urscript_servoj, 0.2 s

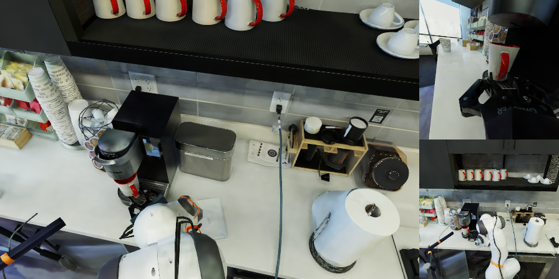R joints 31 27 -3 -132 147 117 5, 533 409 73, 53 84 -15, 85 -52 11, 47. Camera 94 3 1029, 63 16 -76, 25 -97 1
servoj([0.5331, 0.4637, -0.0445, -2.2954, 2.5688, 2.0352, 0.0787])
rq_move(120)

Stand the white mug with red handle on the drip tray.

servoj([0.5186, 0.4016, -0.0598, -2.3803, 2.5412, 2.0014, 0.0835])
rq_move(79)
